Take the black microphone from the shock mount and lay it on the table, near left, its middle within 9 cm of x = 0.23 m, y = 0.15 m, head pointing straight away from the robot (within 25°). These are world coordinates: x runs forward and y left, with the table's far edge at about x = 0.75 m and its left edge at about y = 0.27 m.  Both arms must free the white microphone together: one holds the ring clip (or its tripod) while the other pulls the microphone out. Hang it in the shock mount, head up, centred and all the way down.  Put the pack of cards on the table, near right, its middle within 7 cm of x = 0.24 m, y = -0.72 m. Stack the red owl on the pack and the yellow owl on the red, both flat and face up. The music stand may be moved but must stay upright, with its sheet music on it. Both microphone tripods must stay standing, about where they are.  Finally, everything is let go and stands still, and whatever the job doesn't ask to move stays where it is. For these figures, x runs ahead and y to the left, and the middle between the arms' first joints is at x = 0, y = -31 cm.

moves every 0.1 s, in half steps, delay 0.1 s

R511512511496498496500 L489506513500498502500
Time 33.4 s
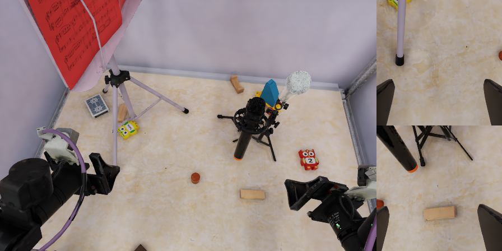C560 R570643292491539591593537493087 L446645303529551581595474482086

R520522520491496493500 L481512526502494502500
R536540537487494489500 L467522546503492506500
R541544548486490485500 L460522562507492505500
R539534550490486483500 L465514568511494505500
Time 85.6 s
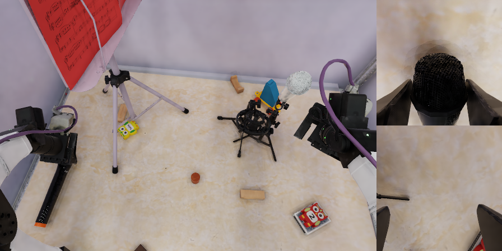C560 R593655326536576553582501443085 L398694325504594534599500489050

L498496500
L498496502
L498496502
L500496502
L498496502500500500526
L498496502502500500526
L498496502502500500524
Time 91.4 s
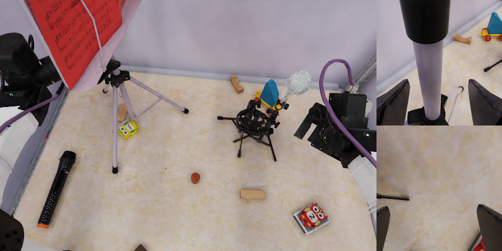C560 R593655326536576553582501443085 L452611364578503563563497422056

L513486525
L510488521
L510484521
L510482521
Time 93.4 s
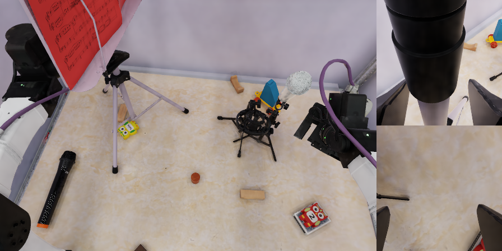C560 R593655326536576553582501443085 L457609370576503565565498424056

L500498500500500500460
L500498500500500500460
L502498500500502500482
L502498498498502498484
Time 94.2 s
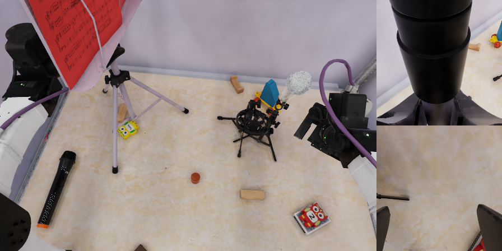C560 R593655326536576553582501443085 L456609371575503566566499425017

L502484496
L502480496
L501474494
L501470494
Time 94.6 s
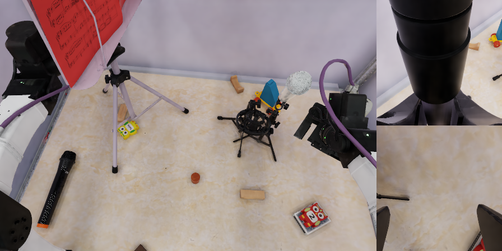C560 R593655326536576553582501443085 L456609371576504565565499424017

L499466492
L499460490
L499452488
L499444488
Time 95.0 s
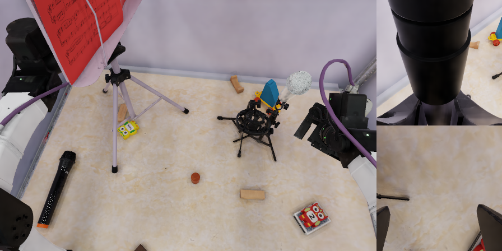C560 R593655326536576553582501443085 L457609372576505565565498424017

L499434488504500496490
L499426486505500493490
L499422486507500493490
L498418484511498493490
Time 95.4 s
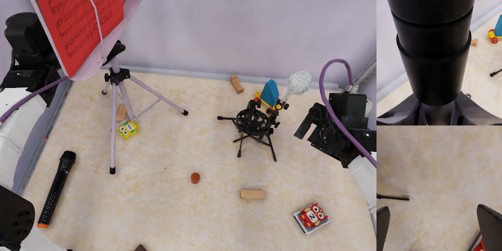C560 R593655326536576553582501443085 L457608372576508564565496424017

L498420484513498493490
L498422484513498493490
L498422484515498492490
L498422484515498492490
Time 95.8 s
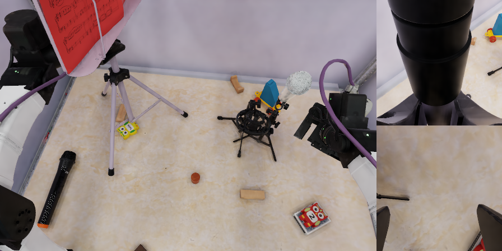C560 R593655326536576553582501443085 L457608372576510564565495424017

L499424486517498492490
L499424486517498492490
L499426486517498494490
L501428486517500494490
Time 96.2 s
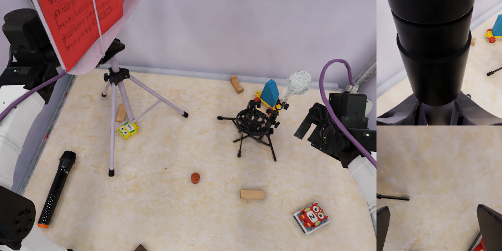C560 R593655326536576553582501443085 L457607372576510564565493424017

L501434486518500496490
L499444486520502500490
L499450488522502504490
L497454490523502506490
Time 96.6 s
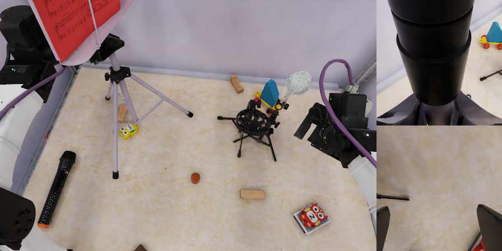C560 R593655326536576553582501443085 L457605372576508565565488425017

L499456490523502506490
L497464492521502506490
L500476496517502504490
L498492500508500503490
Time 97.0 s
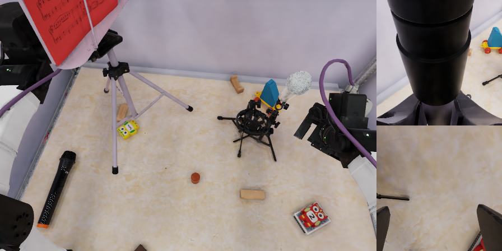C560 R593655326536576553582501443085 L457599370576504565565495424017

L499508506
L497522510492498501490
L497528510488496499490
L497528510488496499490
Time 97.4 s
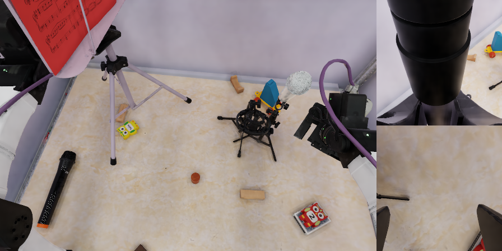C560 R593655326536576553582501443085 L457595369577500564564502423017

L499528510488496499490
L497526508488498499490
L497524508490498499490
L497520508492498499490
L501514508
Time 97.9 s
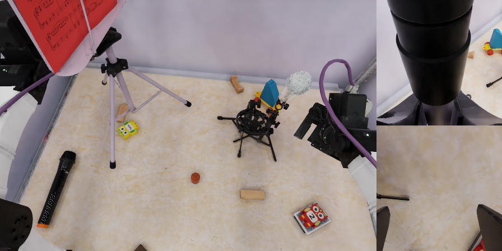C560 R593655326536576553582501443085 L457597369577502564564499423017

L501510508
L501510508
L501510506
L501508506
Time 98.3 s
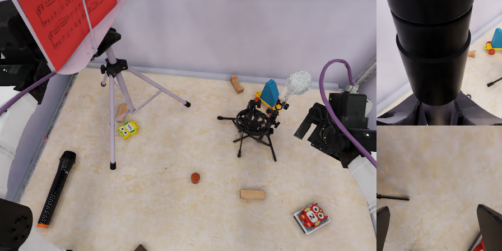C560 R593655326536576553582501443085 L457598370576503565565498424017

L500504504
hold
L502496498
L502494498
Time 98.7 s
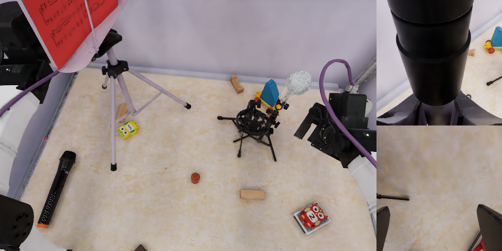C560 R593655326536576553582501443085 L457599371576504565565497424017

L502494498
L500494498
L500494498
L500494498
L500494498
L502494498
L494494499
L486494499
L472494501
L462494502
L452494503504502502490
L450496505
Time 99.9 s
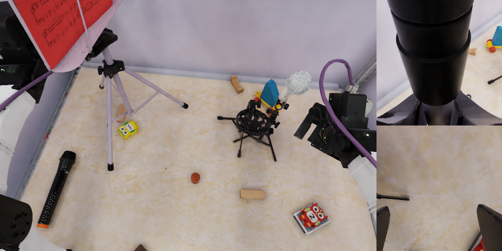C560 R593655326536576553582501443085 L453599371576504565565497424017

L454500505
L456506506
L458510506
L456512505500506502490
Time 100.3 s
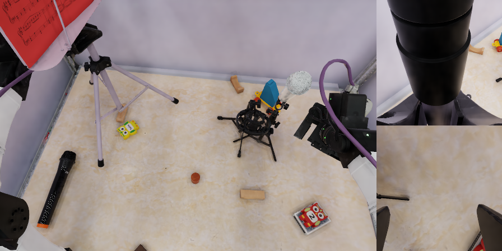C560 R593655326536576553582501443085 L444597372575502566566499425017

L456512505
L454510505
L454510505
L454510507
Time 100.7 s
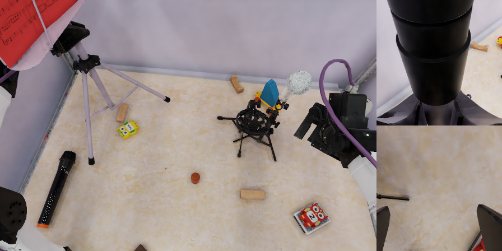C560 R593655326536576553582501443085 L436597373575501566566500425017

L458518504
L460522506496504502490
L472536505494504501490
L480544504494504501490
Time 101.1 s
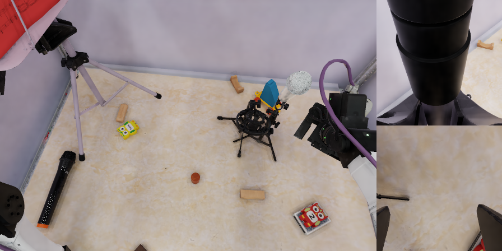C560 R593655326536576553582501443085 L429596373576500565565502424017

L492552503492502501490
L496562502492502499490
L498572504488502499490
L500574502486500497490
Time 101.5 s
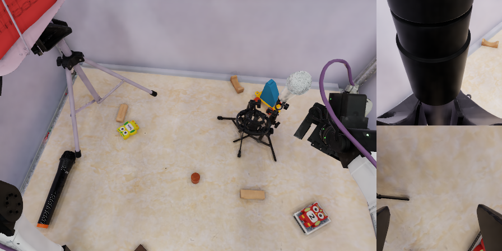C560 R593655326536576553582501443085 L426597374576499565565506424017

L500562500486500497490
L500556498490500497490
L502544496490500499490
L502542496490500499490
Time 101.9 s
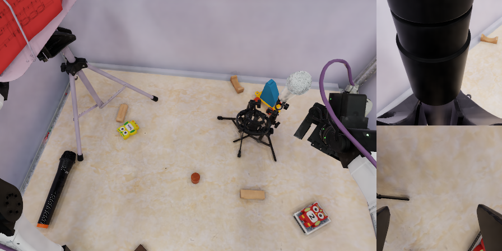C560 R593655326536576553582501443085 L426603374576500565565504424017

L501542494490498497490
L501540494490498497490
L501546494488498497490
L503542492488498497490
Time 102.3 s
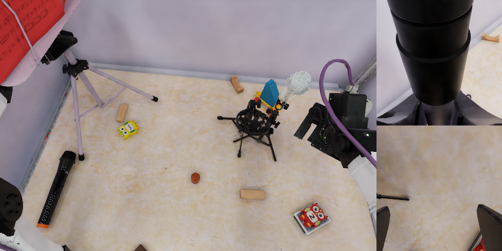C560 R593655326536576553582501443085 L426605375576499565564505424017

L503534490488498497490
L503532490490498497490
L503532490488498499490
L503532490488498499490
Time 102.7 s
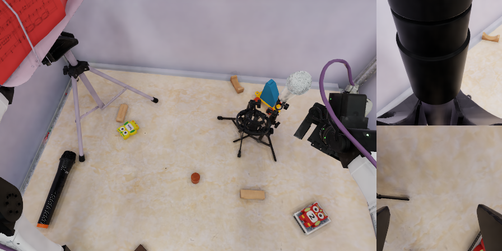C560 R593655326536576553582501443085 L426606375576499565564504424017

L503532490488498499490
L503532490488498499490
L503532490488500499490
L503532492486500497490
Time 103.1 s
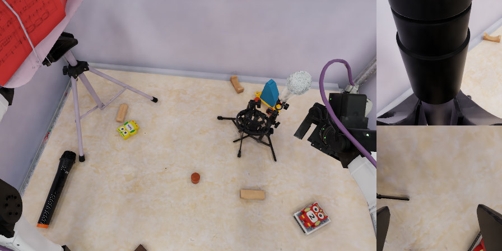C560 R593655326536576553582501443085 L426606374576499565565505424017

L502532496486502497490
L502532498485502495490
L502532500485502495490
L502528500485502495490
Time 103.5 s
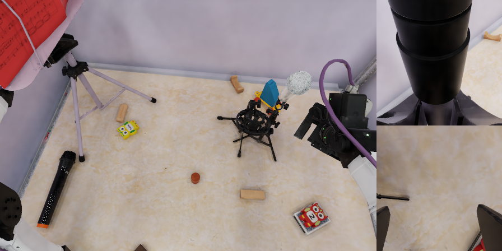C560 R593655326536576553582501443085 L426606373575499566566506425017

L502524500487502495490
L502520500490502497490
L502516500492502497490
L500514500492502497490
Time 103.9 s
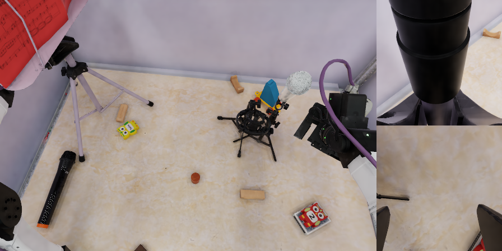C560 R593655326536576553582501443085 L426608373575501566566504425017

L500510502494502497490
L502510502494502497490
L500508502494502497490
L500508502494502497490
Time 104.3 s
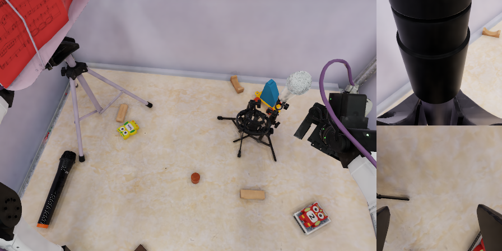C560 R593655326536576553582501443085 L426608373576501566565504425017

L500508502494502497490
L500506502496500496490
L500506504496500496490
L498504504
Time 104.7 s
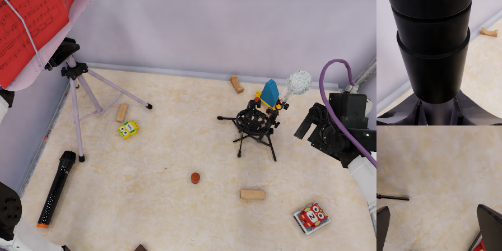C560 R593655326536576553582501443085 L427609373576502565565504424017

L498504504
hold
hold
hold
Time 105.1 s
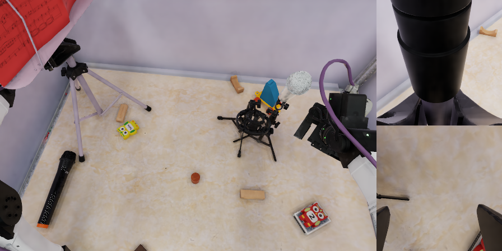C560 R593655326536576553582501443085 L427610373576502565565502424017

hold
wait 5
L500496500500500500540
L500496500500500500540
L500496500502500500540
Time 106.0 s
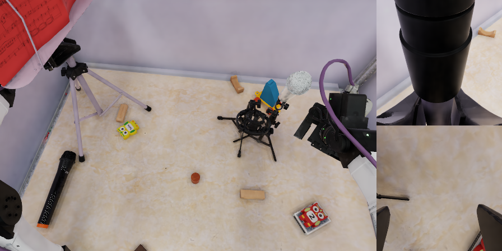C560 R593655326536576553582501443085 L427610373576502564564498424036

L496498504509498507508
L495500507513498509500
L495500507513496511500
L495500507513496509500
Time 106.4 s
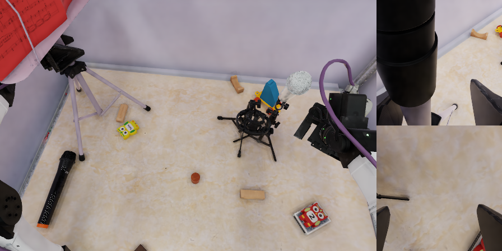C560 R593655326536576553582501443085 L427609372577502564564494423060

L495500507511498509500
L496500504509498505500
L489500495504498504500
L483498488
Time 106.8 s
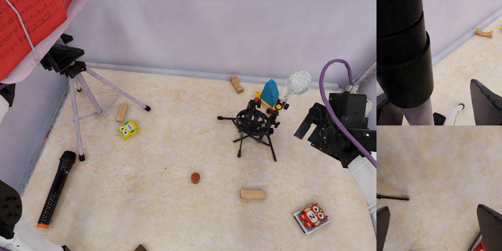C560 R593655326536576553582501443085 L427609373577502564564500423060

L474500479
L471500471
L453496453
L445490435
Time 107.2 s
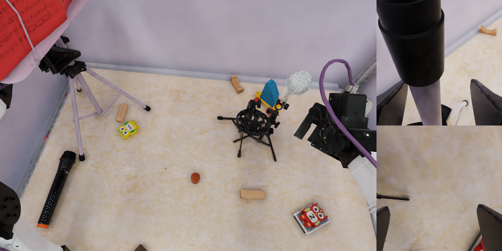C560 R593655326536576553582501443085 L423611372576502566566500424060

L455486436
L467502429500494498500
L480522426496486496500
L493530436493486495500
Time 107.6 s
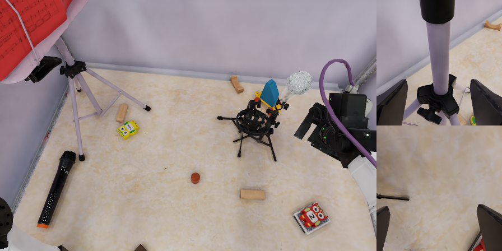C560 R593655326536576553582501443085 L413611364573502569569499427060

L498532444491474495505
L501542454491464495505
L498546462489466493500
L500548464489460493500
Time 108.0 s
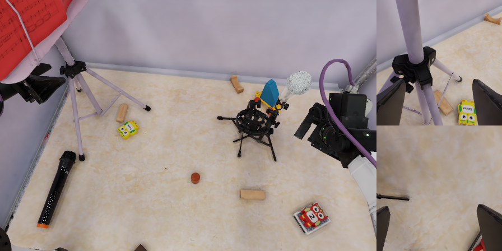C560 R593655326536576553582501443085 L415619354566505575576495435064

L501550468489454493500
L503546474487462493500
L515548472487458493506
L518546476487454493506
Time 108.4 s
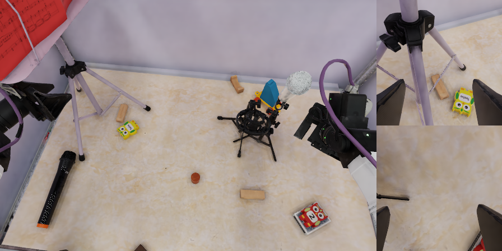C560 R593655326536576553582501443085 L415626348550508586586492450065

L531572469481446492507
L537572470479442492500
L538568480479436496505
L535572484478432496500
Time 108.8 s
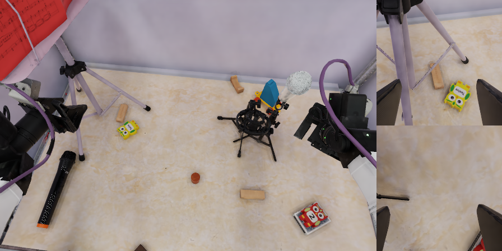C560 R593655326536576553582501443085 L423634343533514593594491468072

L529584491476428496505
L522592496476426496500
L496570498481438496500
L492574505482440498500
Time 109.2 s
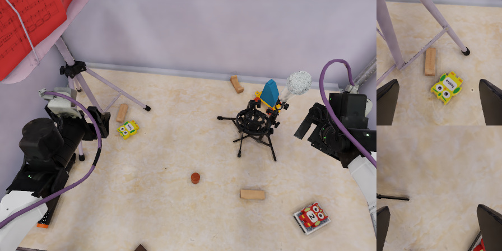C560 R593655326536576553582501443085 L435644341510523597599491491077

L493580511482438498500
L501572510486448497500
L516570516488450497505
L509556525494446497505
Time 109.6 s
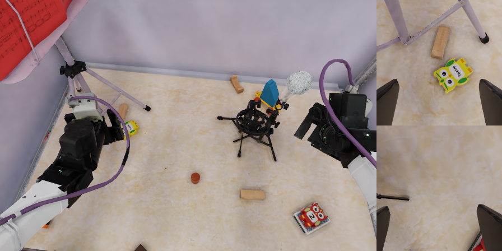C560 R593655326536576553582501443085 L437656342489534593599495513078

L509540529498450496500
L515546533498450496500
L515548531498448496500
L513544529498452496500
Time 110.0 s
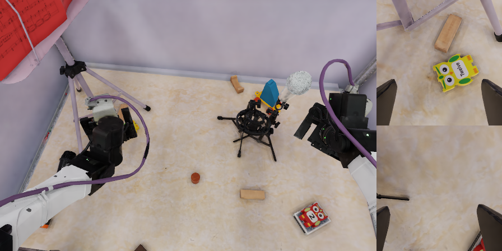C560 R593655326536576553582501443085 L441665346471538588595499532082

L514550523496456498500
L507546513494460499500
L505540512496462498500
L507536507496466500500
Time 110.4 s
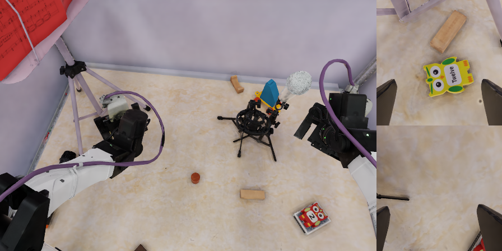C560 R593655326536576553582501443085 L444673351457541580588500547082

L504534500496472500500
L500526496496478502500
L498522496498480502505
L498518498498482502505
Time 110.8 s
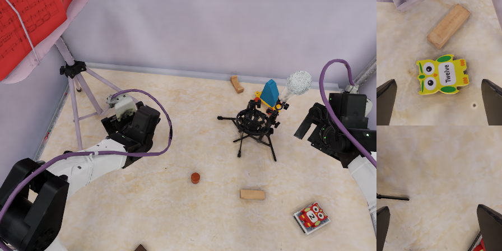C560 R593655326536576553582501443085 L446677352450543575583501556082

L502518500498482502500
L504520500498482504500
L504522498498482504500
L500518496498486504500
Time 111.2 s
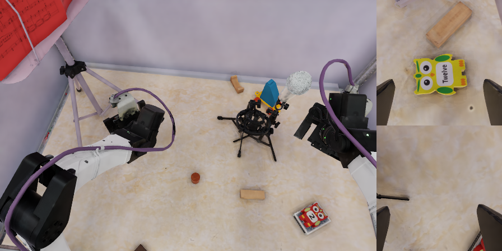C560 R593655326536576553582501443085 L447679353446544572580501560085

L495512492498488504500
L493506493501490506500
L493502495503492506500
L496502496503492506500
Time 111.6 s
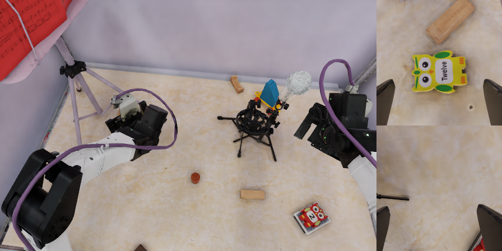C560 R593655326536576553582501443085 L447680353444545570579502562085

L496502496500492504500
L498502496500494504500
L498502496
L498500496
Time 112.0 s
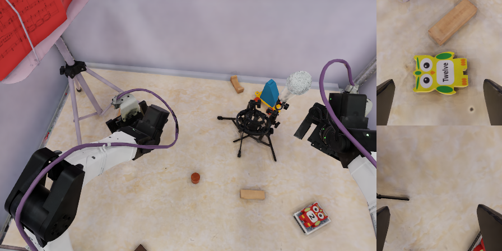C560 R593655326536576553582501443085 L447681353442544569577503564085

hold
hold
hold
hold
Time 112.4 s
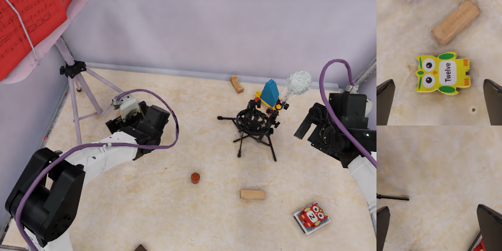C560 R593655326536576553582501443085 L447680353441543568576503564085

hold
L497514506
L493526513
L488540521
L485546526
L482538524
L482532522
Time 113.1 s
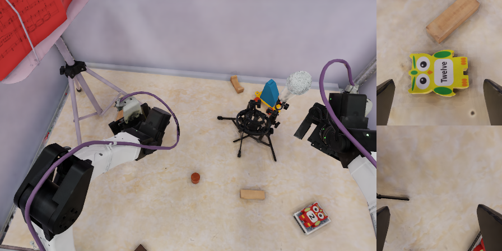C560 R593655326536576553582501443085 L447686354440543568576504564085

L484528518
L486530516
L487530511
L489530507
